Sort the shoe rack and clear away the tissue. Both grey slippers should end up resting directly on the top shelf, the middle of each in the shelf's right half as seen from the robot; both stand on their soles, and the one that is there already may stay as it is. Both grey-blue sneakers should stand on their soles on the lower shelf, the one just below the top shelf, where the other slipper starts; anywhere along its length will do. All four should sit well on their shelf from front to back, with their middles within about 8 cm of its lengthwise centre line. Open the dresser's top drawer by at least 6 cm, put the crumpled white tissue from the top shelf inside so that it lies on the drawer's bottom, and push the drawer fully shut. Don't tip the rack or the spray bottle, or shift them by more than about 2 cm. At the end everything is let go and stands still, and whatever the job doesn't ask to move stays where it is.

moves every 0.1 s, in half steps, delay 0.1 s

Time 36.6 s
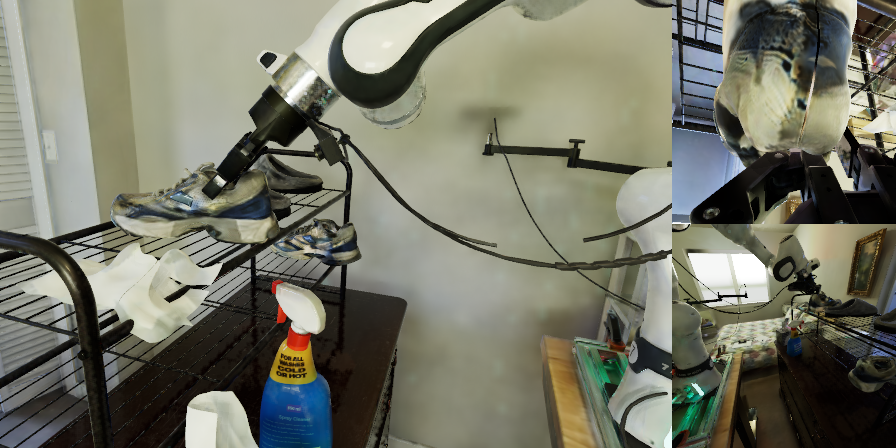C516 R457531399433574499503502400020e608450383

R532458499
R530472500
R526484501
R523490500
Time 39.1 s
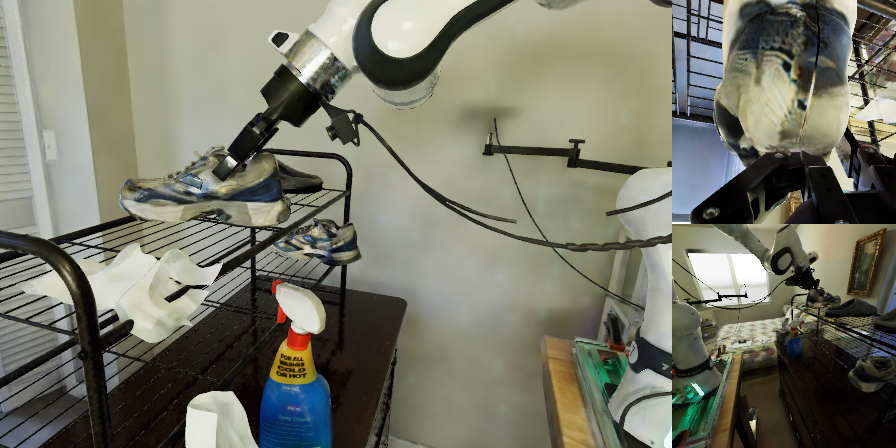C516 R462525398433575498503500400020e615449386

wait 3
R512496499
R523494498
R556490495498500497490
R591484492496502495490
R642476489494502492490
R682470487492500489490
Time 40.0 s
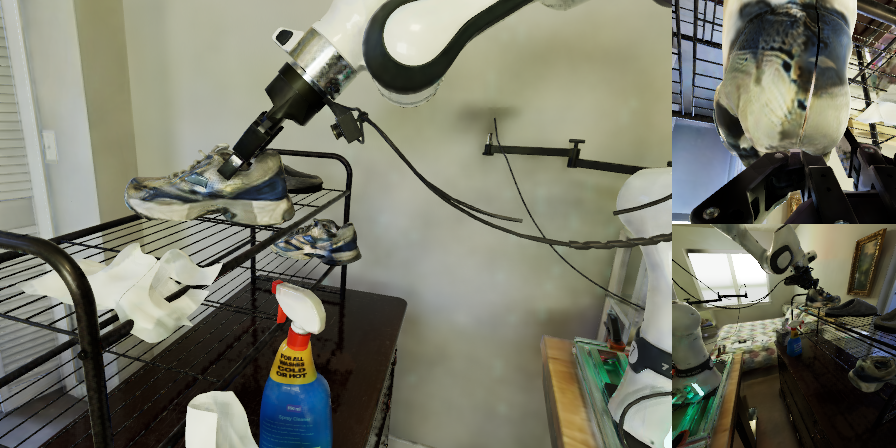C516 R463524398434575500502502400020e617448386

R710464484492500486490
R724462480493500488490
R728464478493500488490
R727468476494500489490
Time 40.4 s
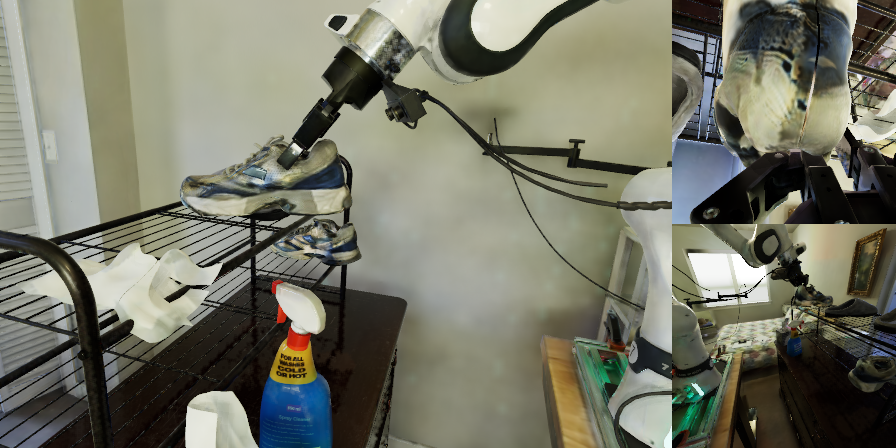C516 R488519398439579498501499400020e642448393

R707484483496502491490
R684498490497504492490
R651522502500506493490
R626542511500508493490e616564468
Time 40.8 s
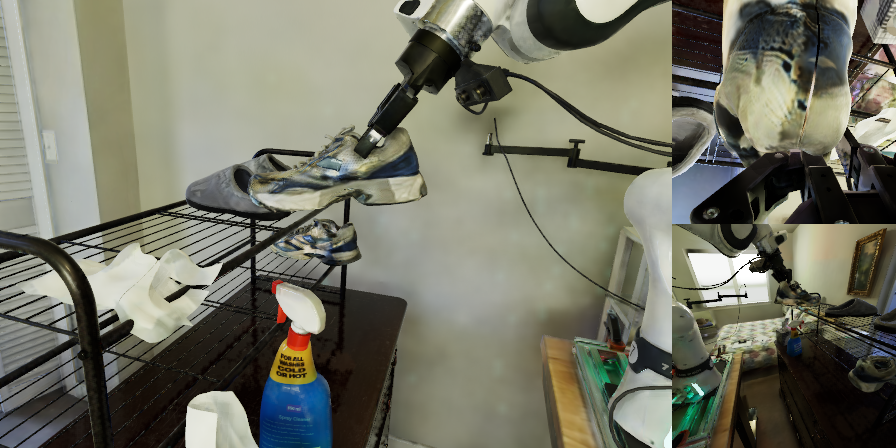C516 R514515396443582495501495400020e668456395

R598572524501512492490e580546460
R578594534501516492490
R557626550501520492490
R541646562501524492490
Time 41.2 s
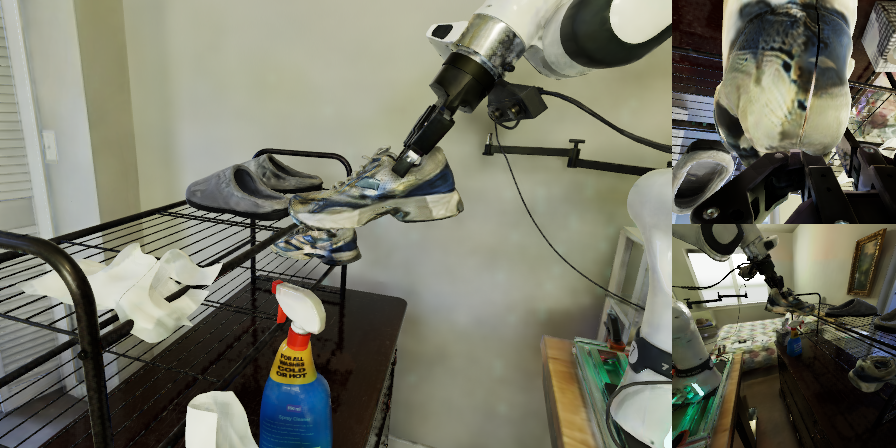C516 R526524400446584497496494400020e679461392

R526654568502524493490
R516656568502524493490
R492640563503522498490
R474624559504520499490
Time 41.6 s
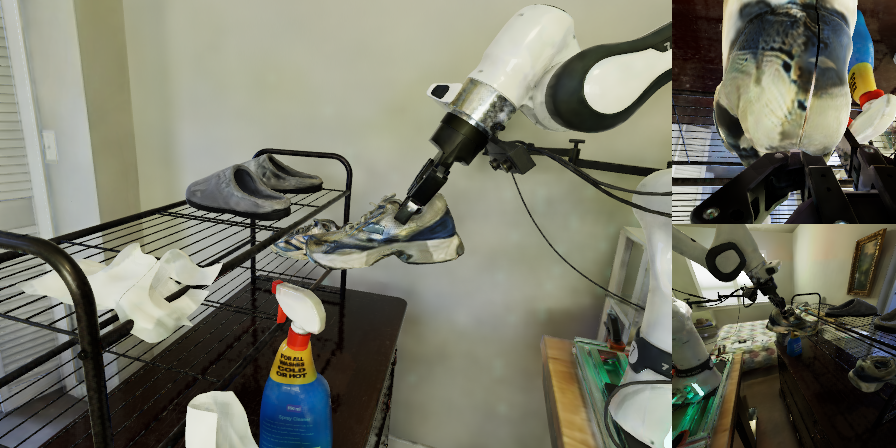C516 R530544409448586502485493401020e673458388

R445604556505518504490
R422592553508516507490
R392580553510514510490
R369572552512512513490
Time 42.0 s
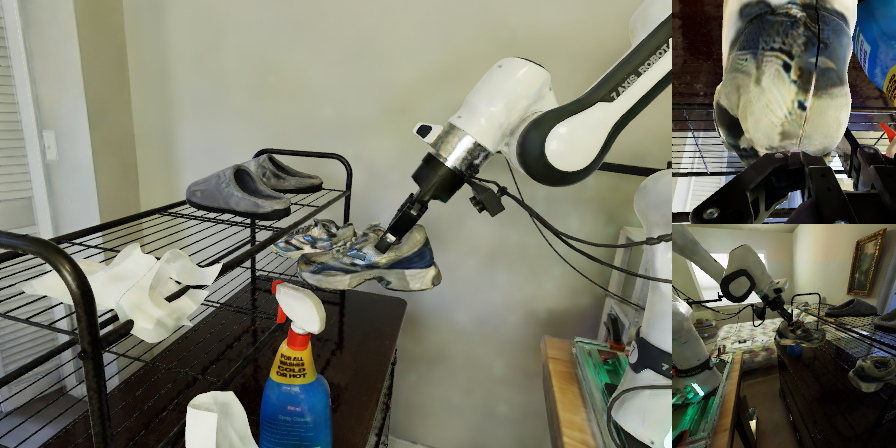C516 R522558416445583508477494403020e653450389

R350566549512512516490
R339566542510510517490
R345562536508510514490
R351556531507508512490
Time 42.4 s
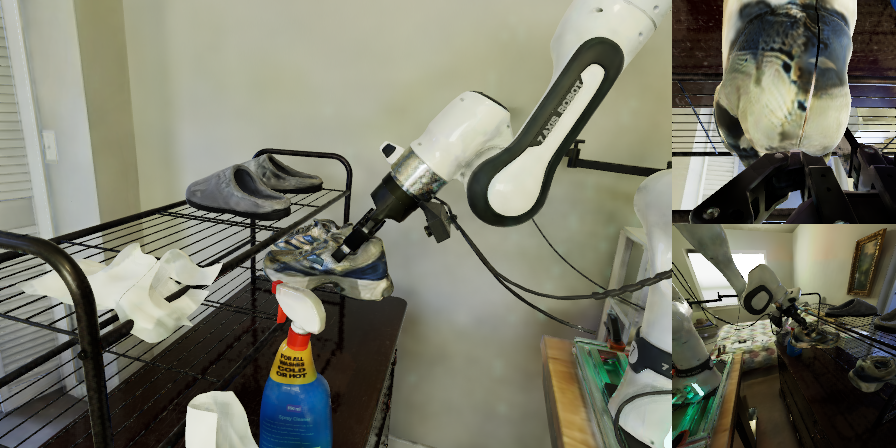C516 R506564423439578515473498404020e626447390

R361544528504506509490
R369532525503506508490
R394526522502504506490
R417522519499504506490
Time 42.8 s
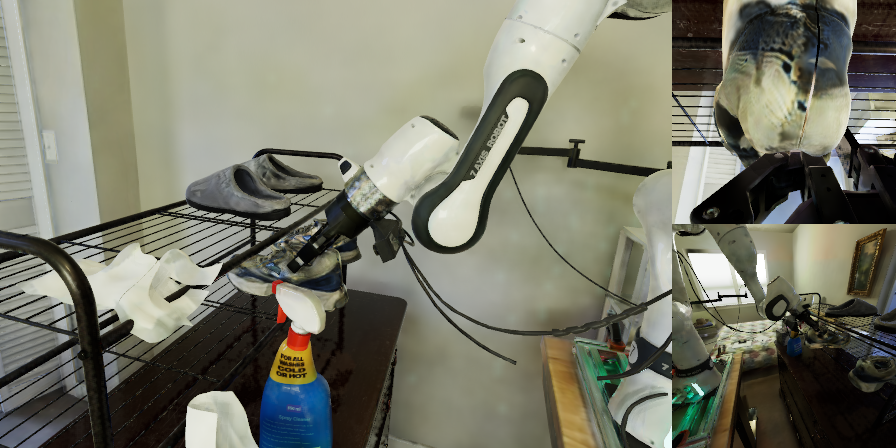C516 R484571427436574520471500404020e600454390

R442524516
R461526514
R472526513
R478524511
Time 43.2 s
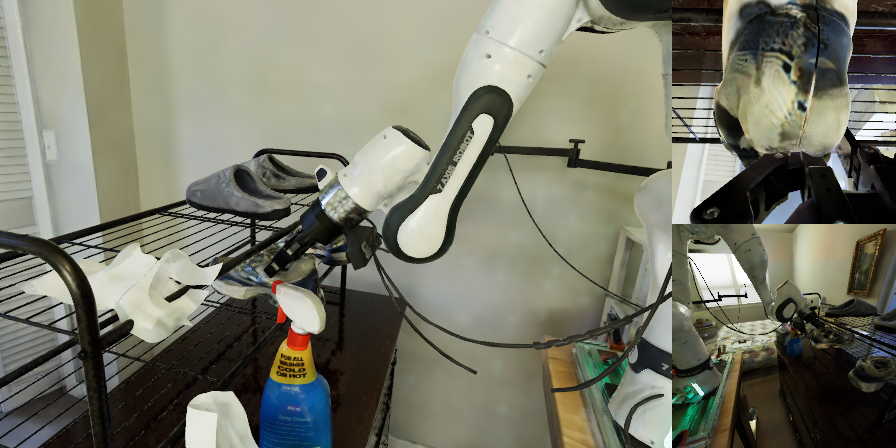C516 R475575429435573521470500405020e591459391

R486516508
R492508506
R498508504
R501508504
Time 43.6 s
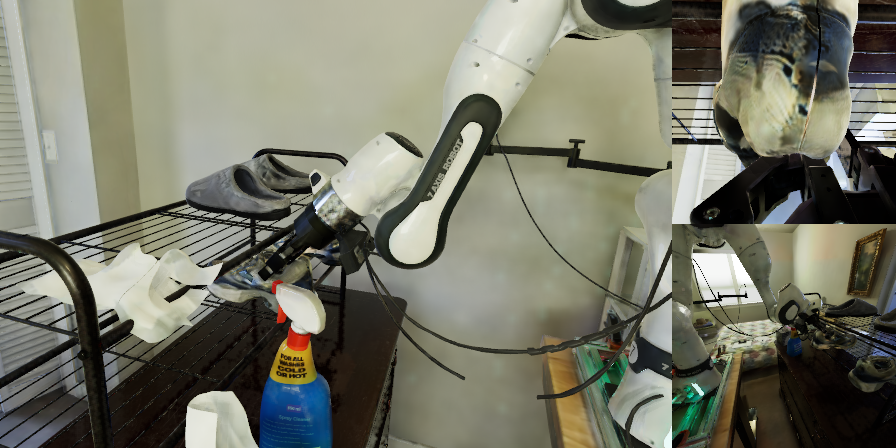C516 R472576430435573521470500405020e588461391

R502508503
R502508503
R502508503
R501508502
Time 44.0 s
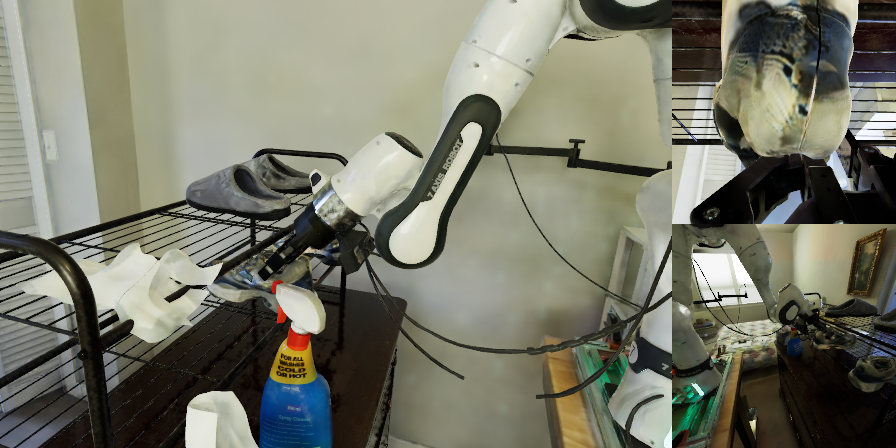C516 R472576430434572520470499405020e588461392

R501508502
R501508502
R503508500
R503508500
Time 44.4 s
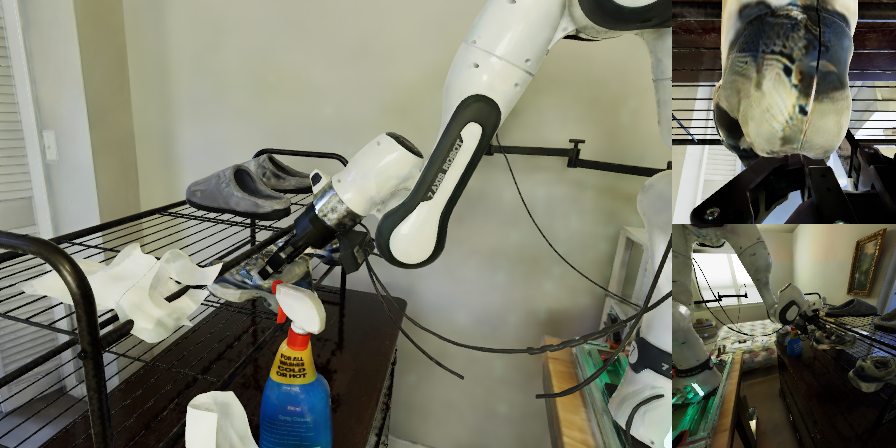C516 R472576430434572520470499405020e588461392

R503508500
R503508500499502498522
R503508500499502498522
R503508500499502498522
R504506499500500497514
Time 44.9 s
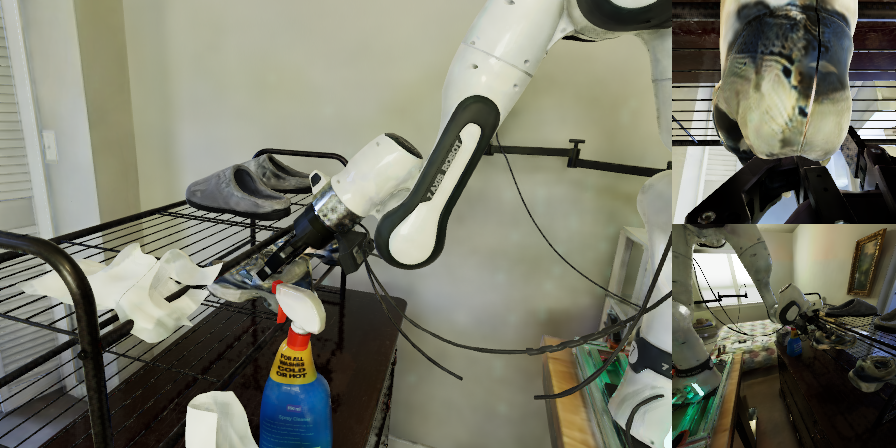C516 R472577430434572520469498405028e588461392

R507504502500500497505
R509502506
R517494502
R526484501
R544464495
R562444489
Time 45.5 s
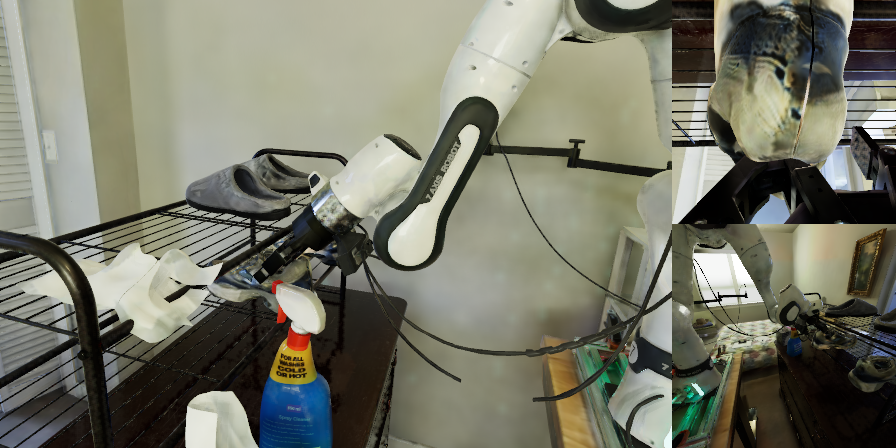C516 R472577430434572520469498405042e588461392

R580428480
R589416472
R599422479
R606434488499498496500
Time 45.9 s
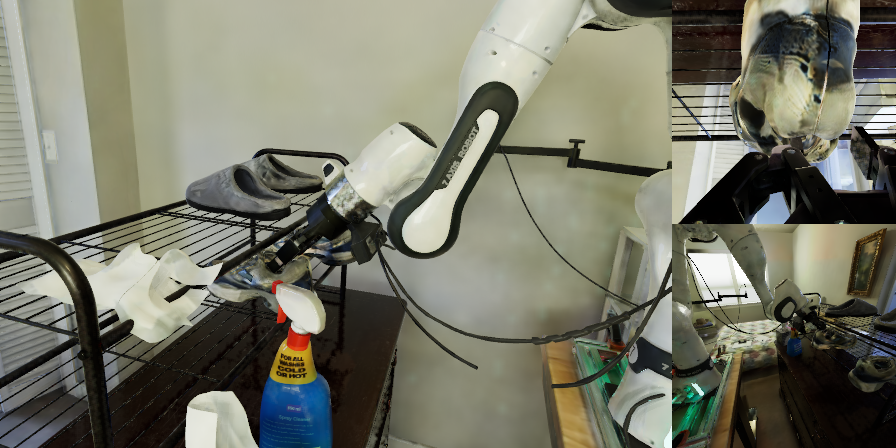C516 R479571431434572522467499405042e595457391

R615462514501500494500
R618484534500500493500
R629512559498502491500
R638528582497504492500
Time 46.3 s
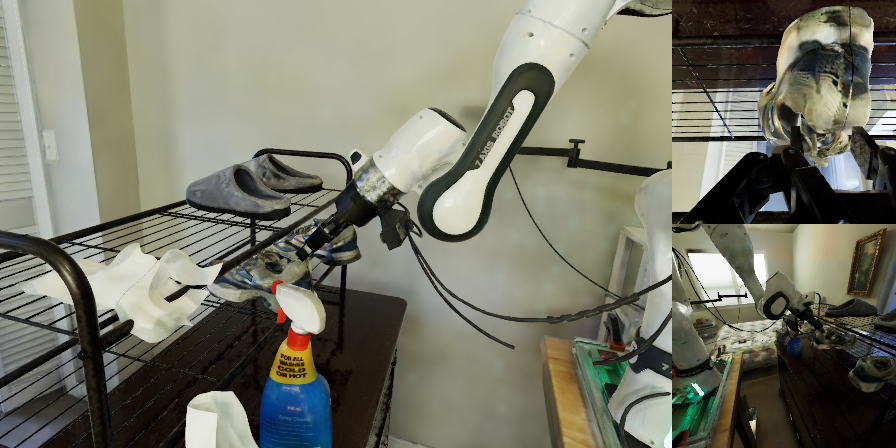C516 R492568436437574522466500406042e606452392

R644536600497508492500
R640538601496508495500
R633538598496508495500
R623542595495506496500
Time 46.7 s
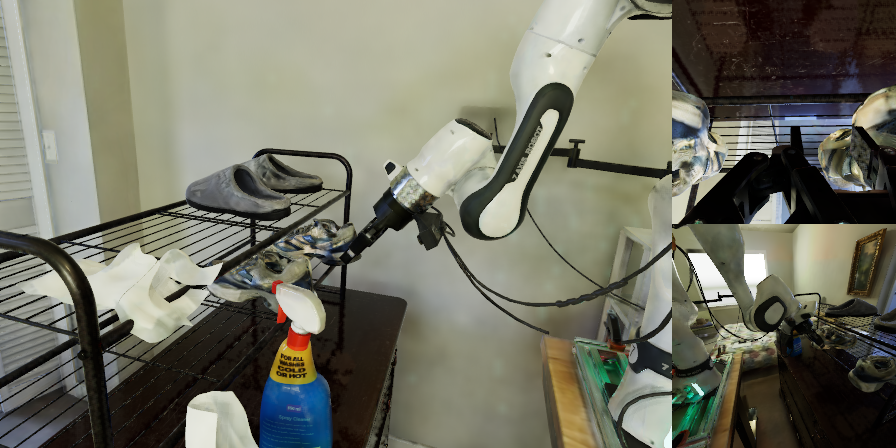C516 R515575453443578525462502407042e611452399

R616552596495506496500
R610558600496504498500
R599576596496502495500
R591592589496500495500
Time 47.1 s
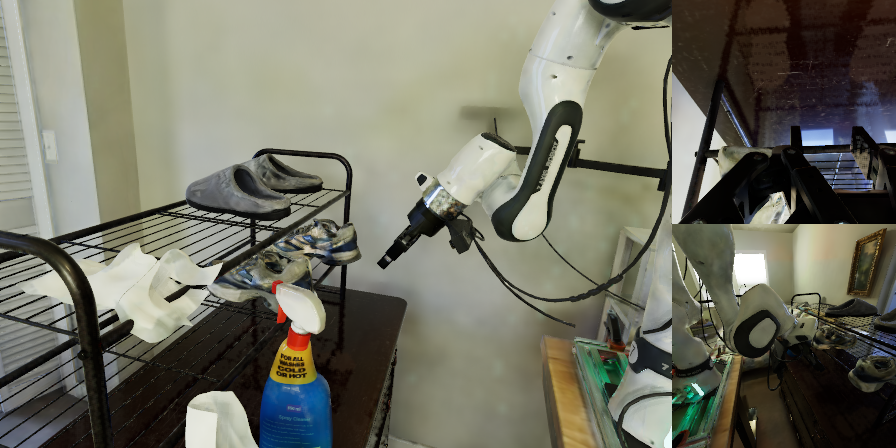C516 R536585470448581526458502409042e611455408

R578614572495496494508e454572609
R567630560495492494508e476584625
R550648540496486495521
R537656530498482497515
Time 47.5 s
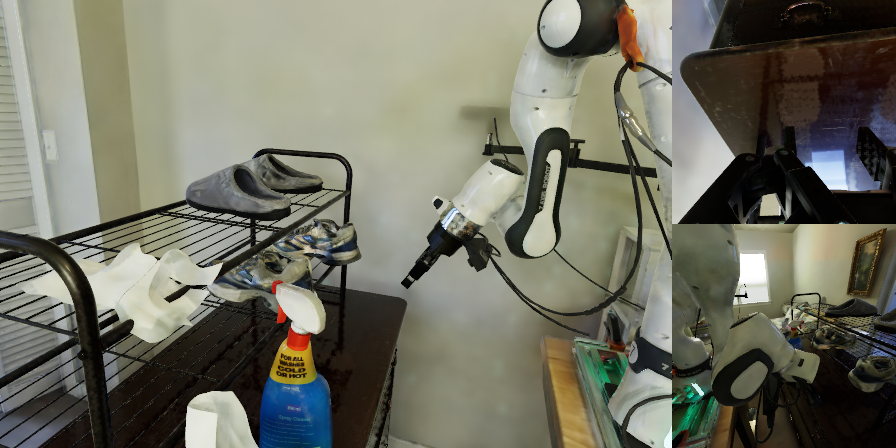C516 R553603481454585524456501410051e606464423

R518664511499480498525
R505668496499478498516
R491650492500480500520
R486632491500482500515
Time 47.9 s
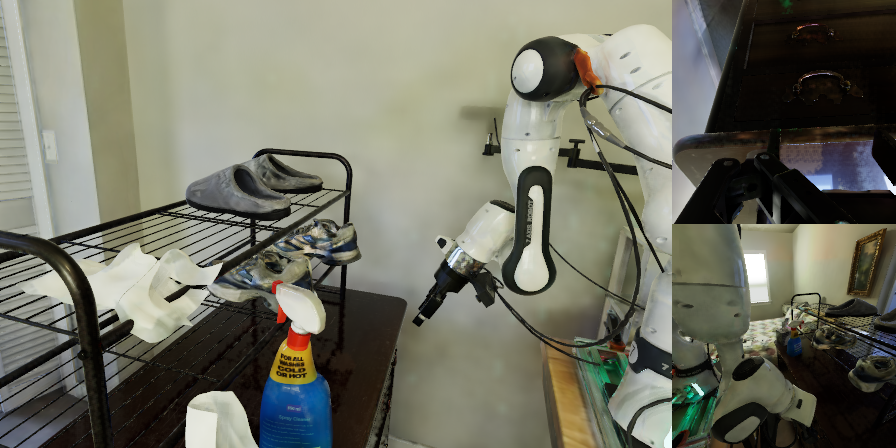C516 R560629481457589517463500407075e606480442

R482592499502486503509
R480558507505488504500e516558538
R480522513506490505500e518528521
R482498516508494504500
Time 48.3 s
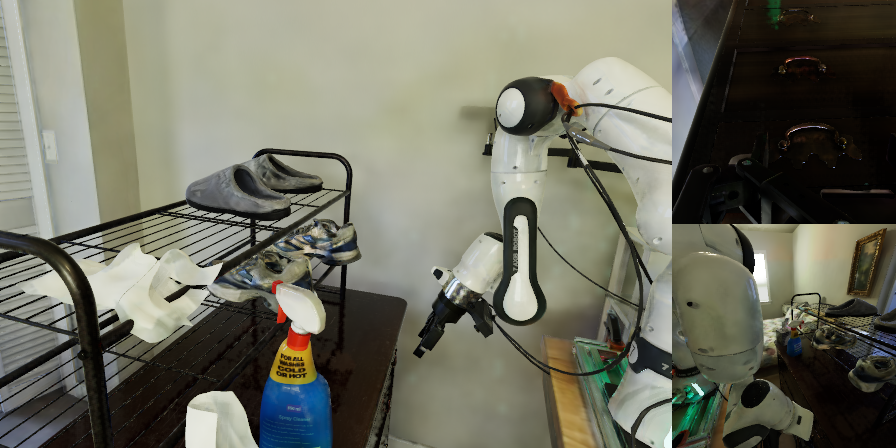C516 R560646478457589512468497405088e606495451

R488486517507494502500
R486480515507496502500
R486480511507496502500
R487480510506496501500
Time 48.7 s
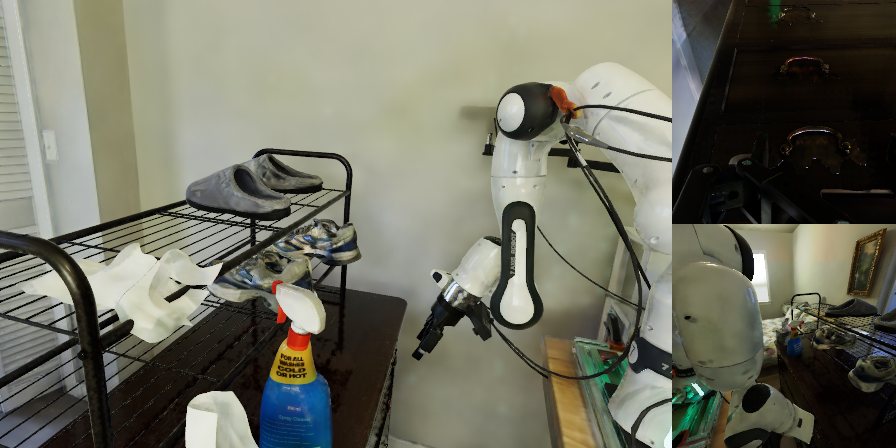C516 R560647479456589512468498405088e607497452

R490482507506496501500
R494482505
R498486504
R502490499
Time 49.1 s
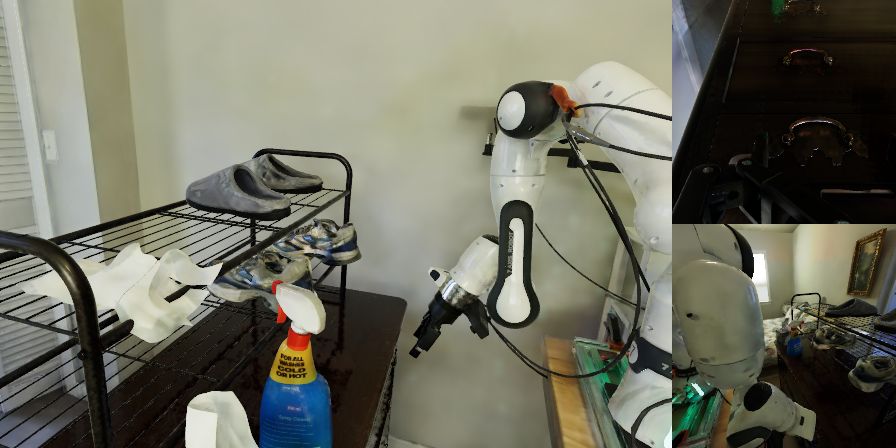C516 R558646480455588514470500404088e607496452

R504494495
R504498492
R504500492
R502500496
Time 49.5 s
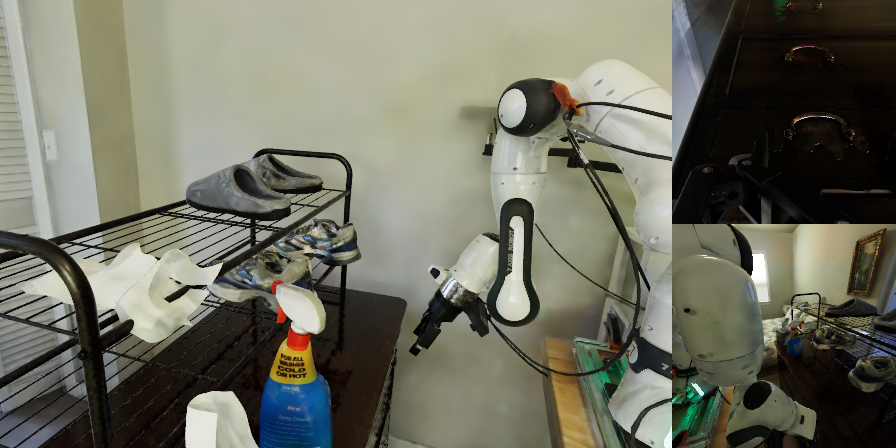C516 R558645480455588514470500404088e607495451

hold
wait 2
R492510503
R486520505500500503500
R469542508e500546520
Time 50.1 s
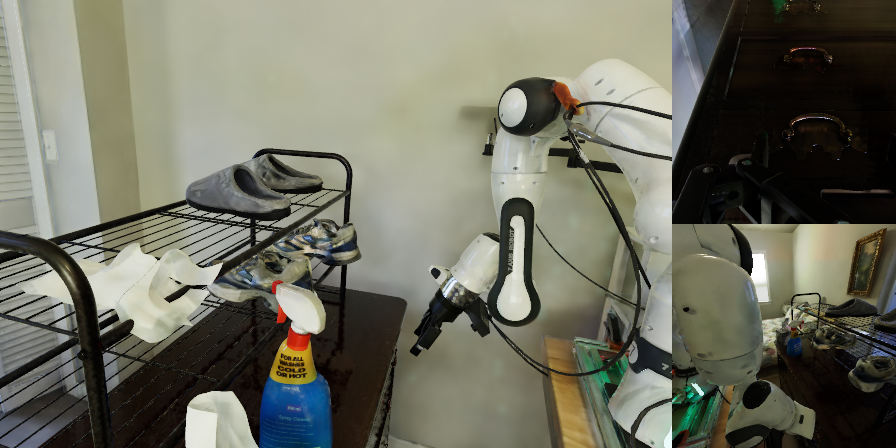C516 R558645480455588514470500405088e607495451

R452562513502500506500
R449570515502500506500
R452570516e503580530
R459562518e509570528
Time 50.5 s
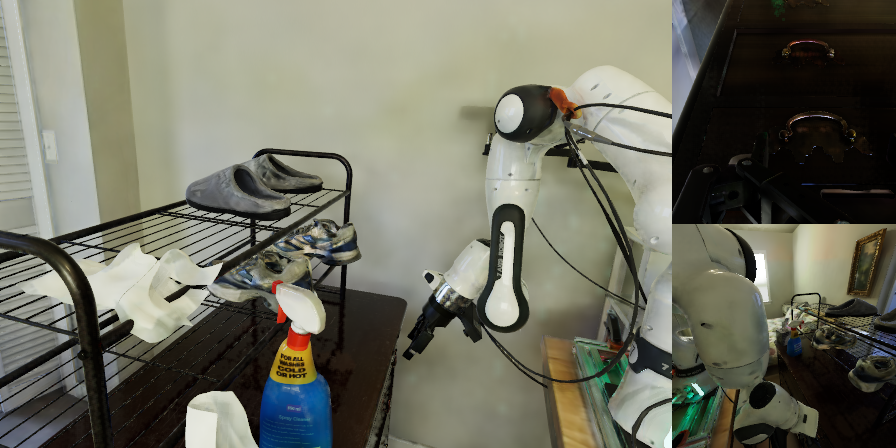C516 R554649481454588515470500405088e606499453

R463552517
R469544518
R473538517
R481532514
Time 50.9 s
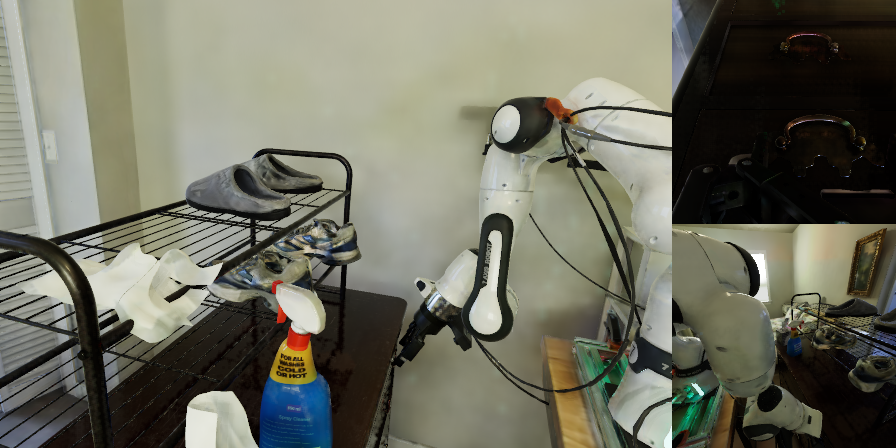C516 R549654482453587515470500405088e606505455

R486528511e512532513
R492524509e514526512
R494522505
R496520505498500501460
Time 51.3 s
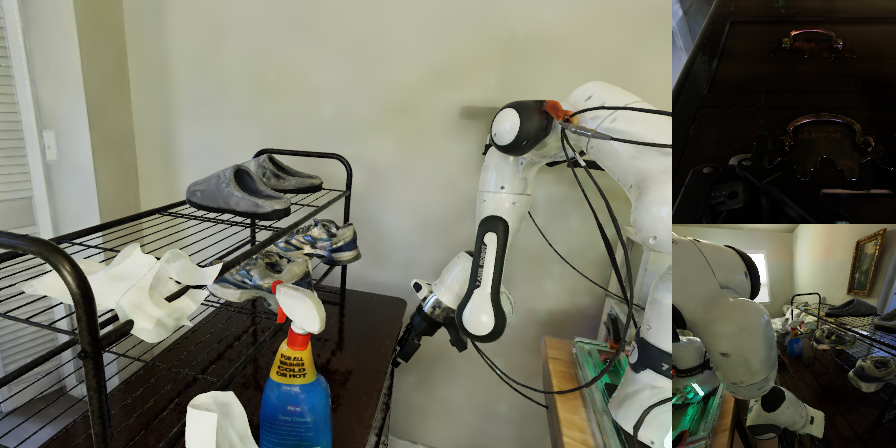C516 R547655483453587515470501405088e606507456

R496518505498500501460
R495516504498500501460
R495512504498500501460
R494510505498500501460
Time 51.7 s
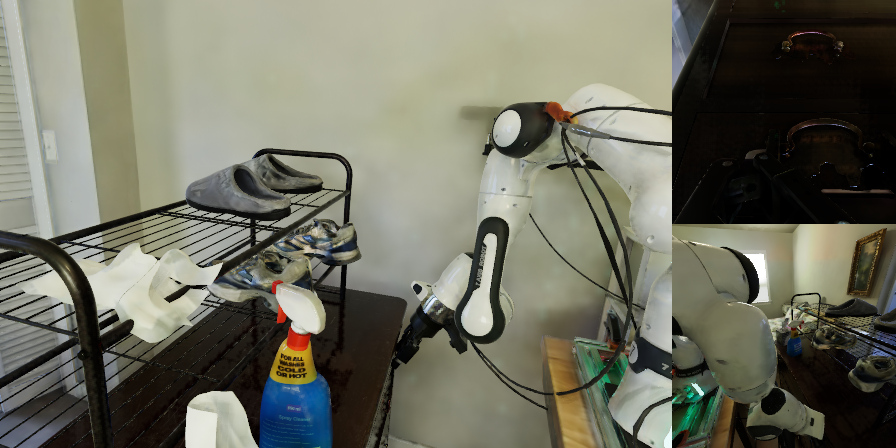C516 R547656483453587515470500405072e608508456

R494510505498500501460
R498510504500500500460
R502510503
R514510499498500497490
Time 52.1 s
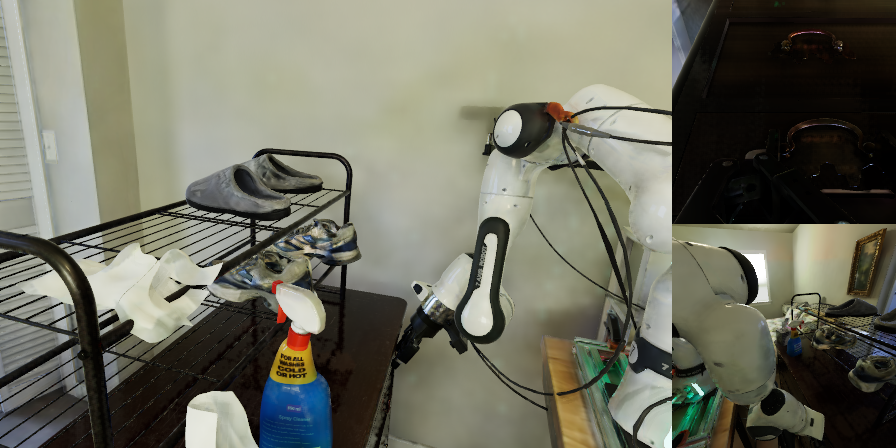C516 R547656483453587515470500405072e609508457

R525510497
R543510491497500492490
R561508485497500490490
R579508479495500486490e532478503
R597508473495500484490e537472503
R611508468493500480490
R619508466492500479490
R621508465493500478490
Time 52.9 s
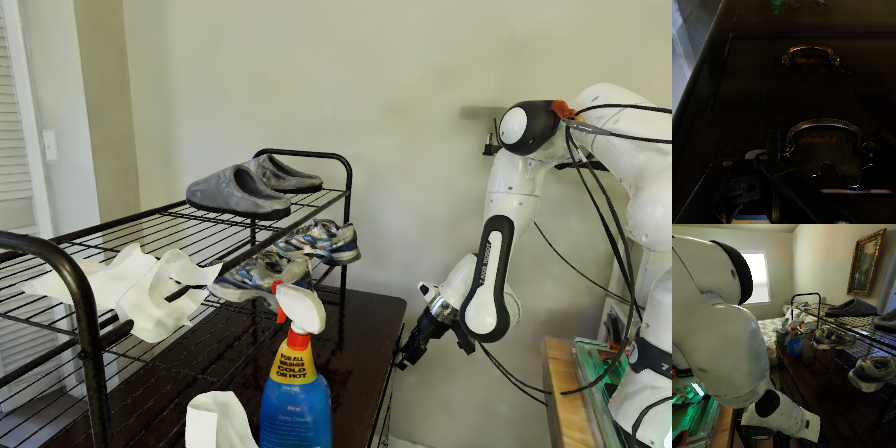C516 R553656481454588514470500405072e612507457

R619508466492500476490
R618508464492500476490
R617508466492500476490
R615508467492500476490
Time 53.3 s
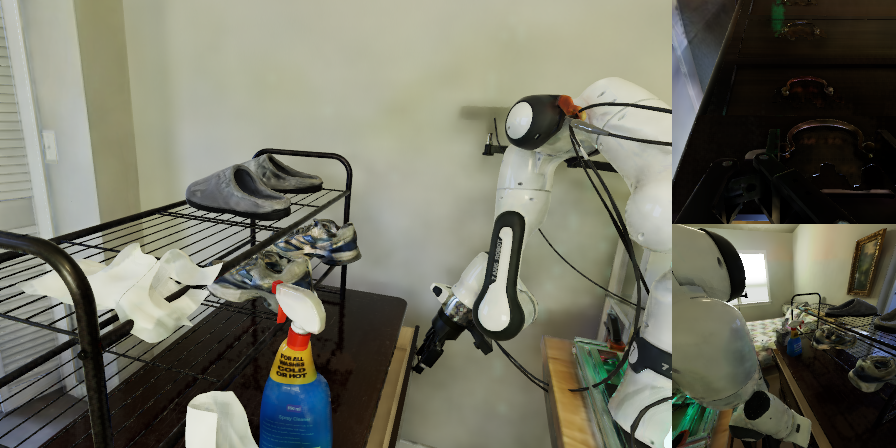C516 R563656478459590513470500405072e615504457

R615508467492500476490
R606508468493500478490e522470493
R600508470493500480490e524472495
R587508476494500482490
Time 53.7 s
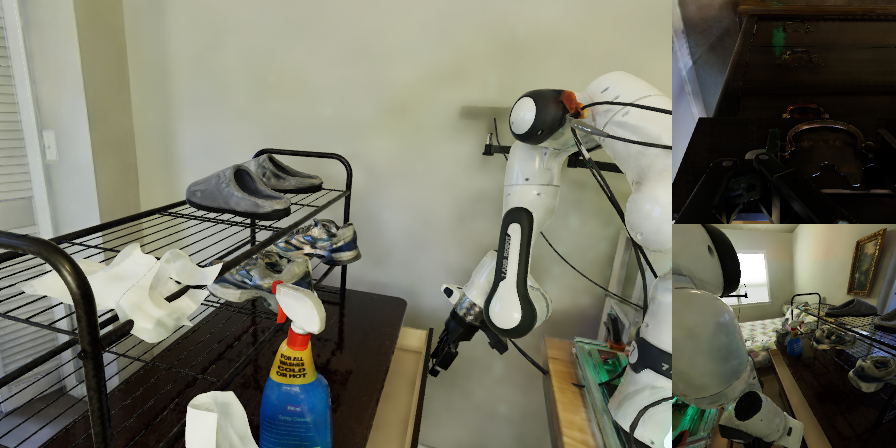C516 R572656475464593511470500405072e617501456

R572508479494500485490
R560508483495500486490
R550508487496500488490
R546508488496500488516
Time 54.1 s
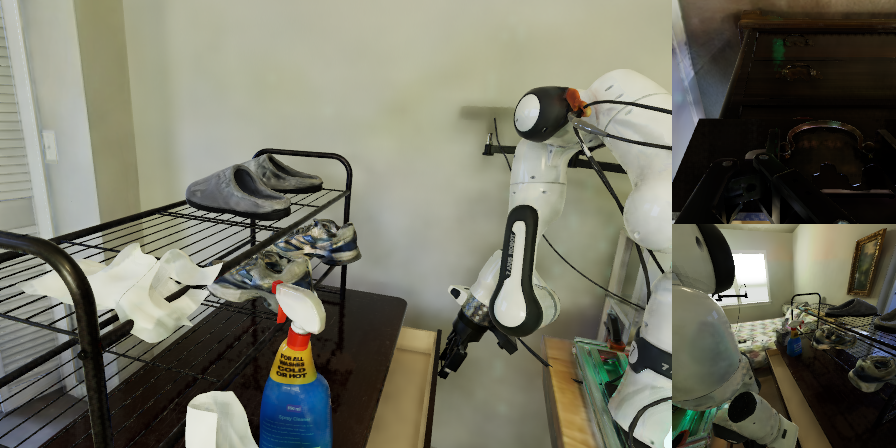C516 R577656474466593511470500405072e619499456

R546508488496500488516
R546508488496500488517
R536502491497500492510e508488497
R514492492e505488496
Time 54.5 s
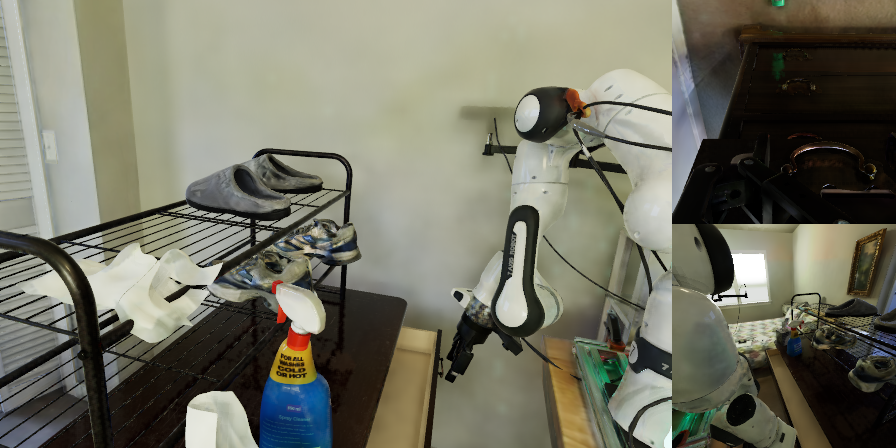C516 R581658473469595509470500404086e619499456

R499488496
R494486499
R494486502
R494488502
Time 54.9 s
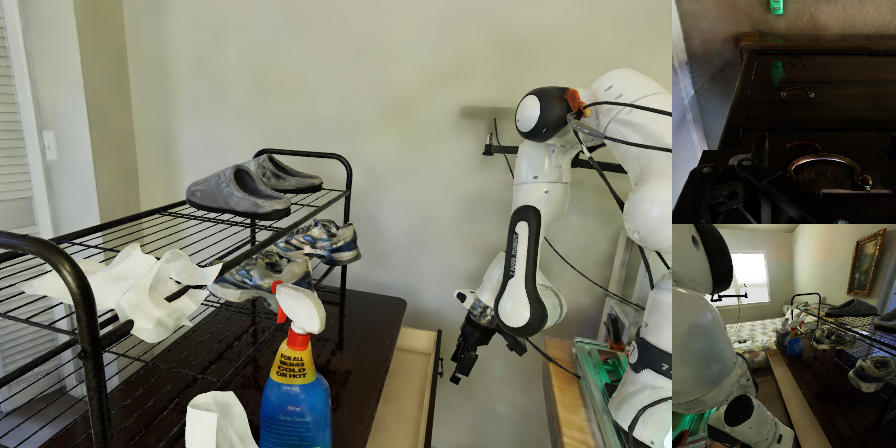C516 R583659472471595508471499404088e619499456

R493492500
R494496499
hold
hold
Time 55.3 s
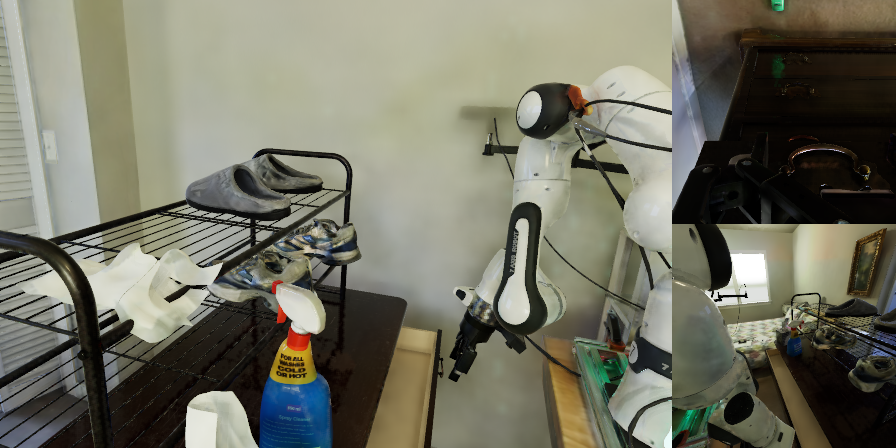C516 R582657472470595509471500404088e620498456

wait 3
R501492502
R503480500
R504448499
R508418497
R499398488500502500500
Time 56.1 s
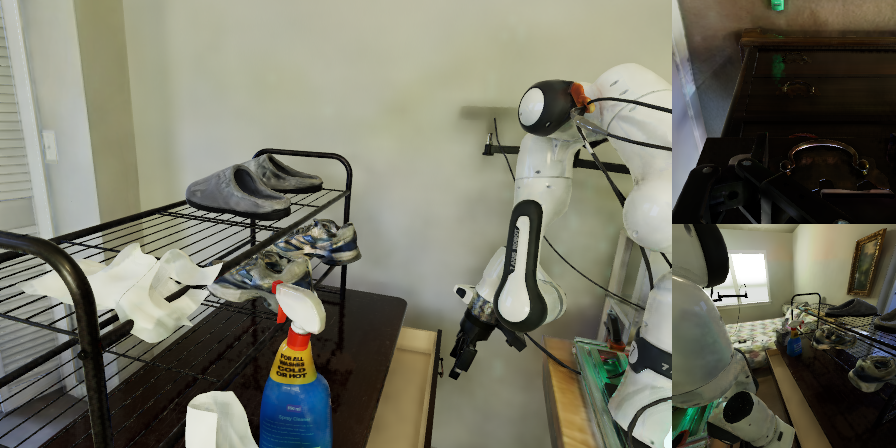C516 R582655472470595509470499405088e620495455

R493388480
R473392460499504498500
R455398446498508497500
R429400428496512495500
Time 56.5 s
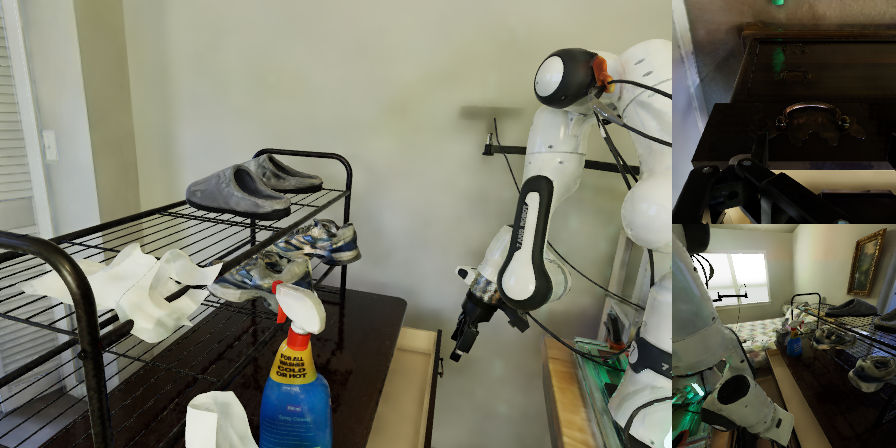C516 R580641470470595509469500405088e622482448

R408398416498514494500
R390392405498516494500
R384386402500518493500
R384382402500518493500
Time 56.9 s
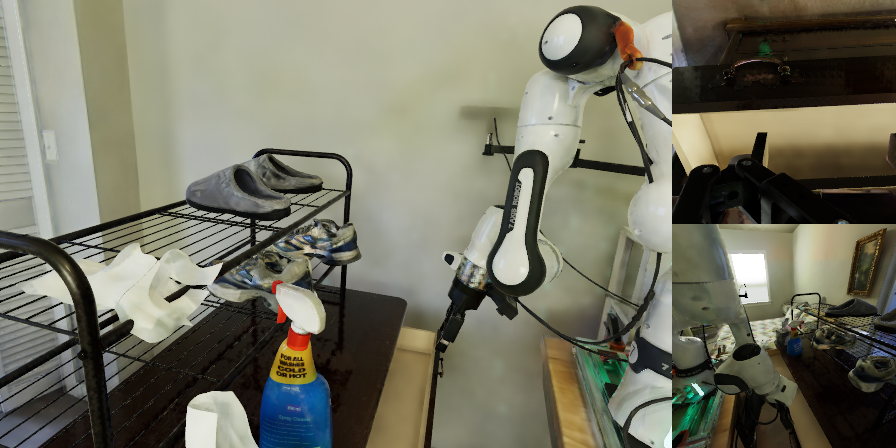C516 R567629459472596509464498407088e613469434

R390380405501518494500
R390376410501518494500
R394374412502518496500
R393372413503516498500
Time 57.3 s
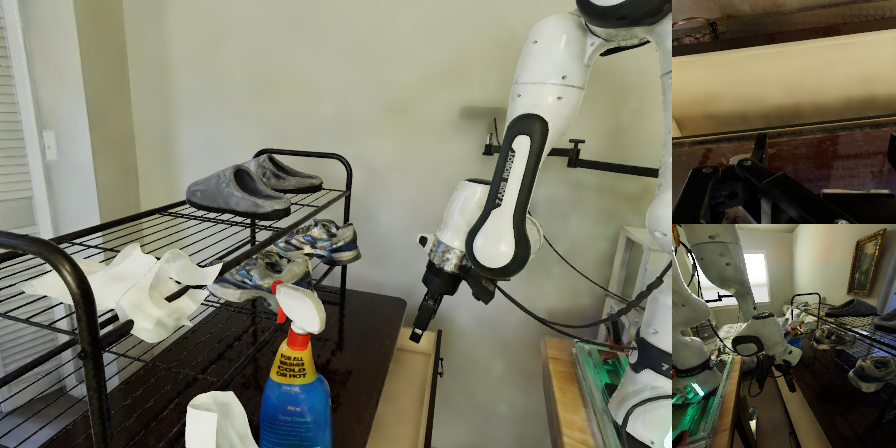C516 R552616445477597509458498409088e607458414

R390370410502514499500
R391368414503512500500
R392366421503510500500
R390364422501506502500
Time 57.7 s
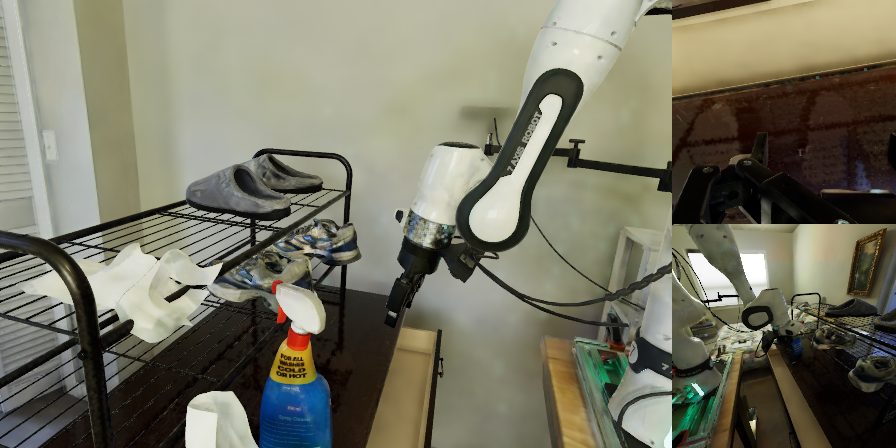C516 R535596429480597510453499412088e615449391

R389364421
R388362416
R387362415500500503500
R388362414500498503500
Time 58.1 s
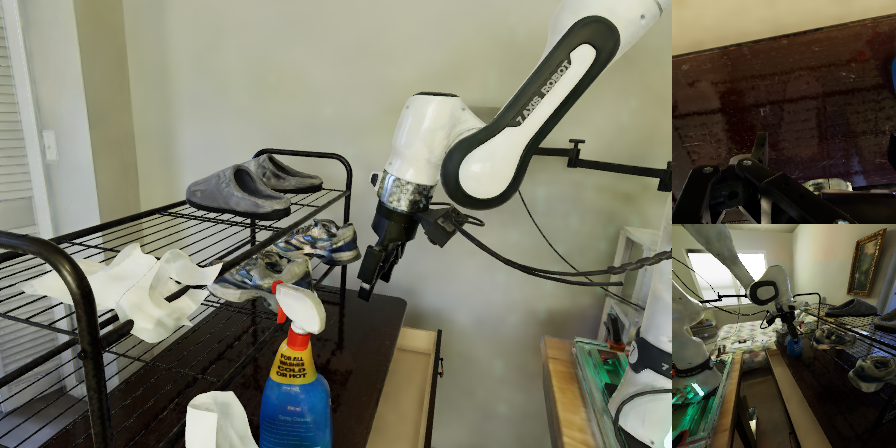C516 R521577417481597511453501412088e623447381

R391360414500496503500
R390362412498496504500
R389362411499496506500
R387368405499498506500
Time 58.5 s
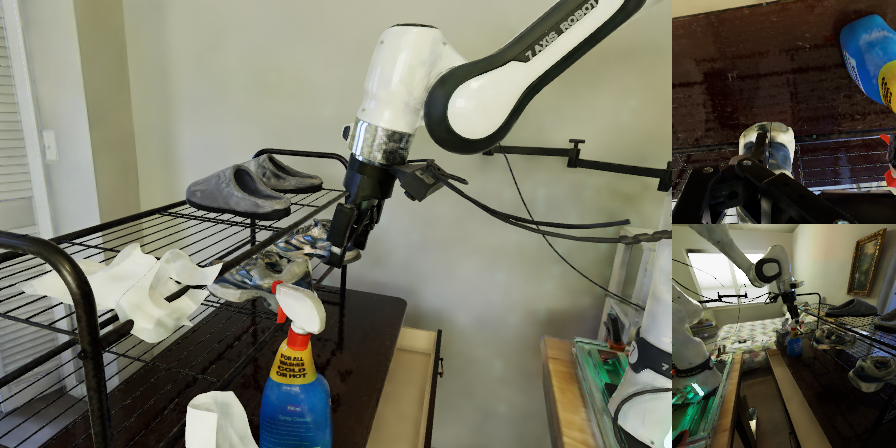C516 R507558404480597512456501410088e627447376

R383374400499498506500
R378386393499500506500
R372396391500502507500
R364414387502506509500
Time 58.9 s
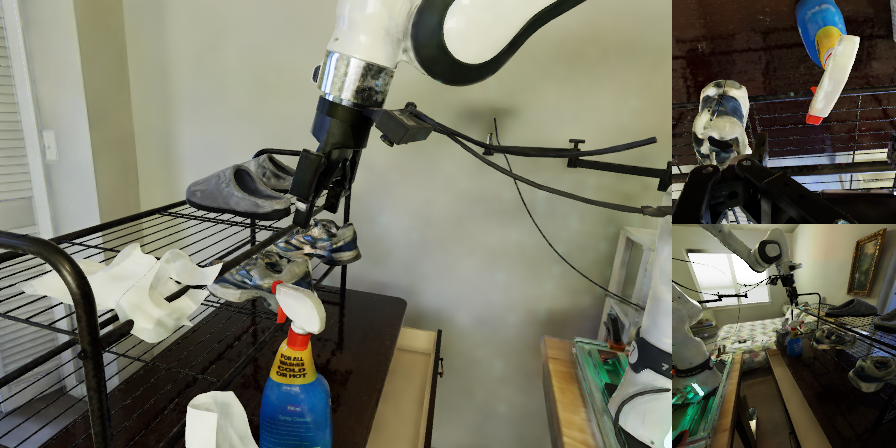C516 R495538389477596512458501409088e626447375

R358426383502510509500
R357442377503514510500
R353454373501516512500
R364472384500518513500
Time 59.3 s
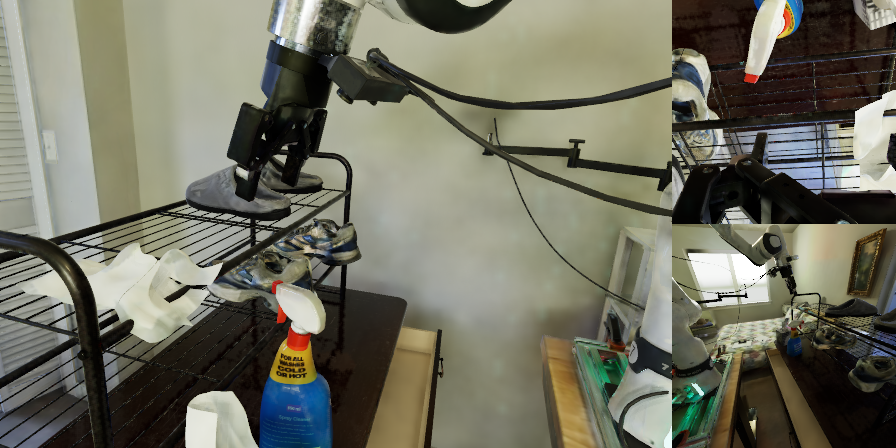C516 R480527371473595517456503410088e616448378

R375484396498518511500
R397496425497516510500
R415500446498514507500
R437502469496510505500
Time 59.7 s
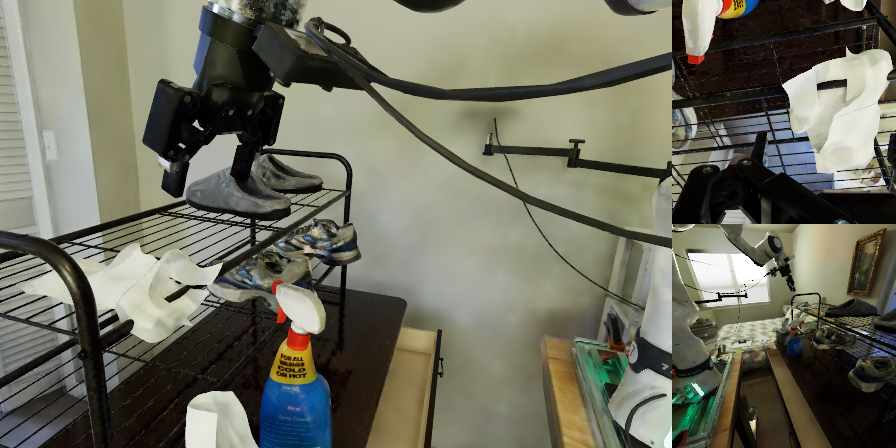C516 R468524356469593520450502413088e603452380

R451500484498508504500e455522496
R462498493498506504500e468516494
R469498495
R475498493
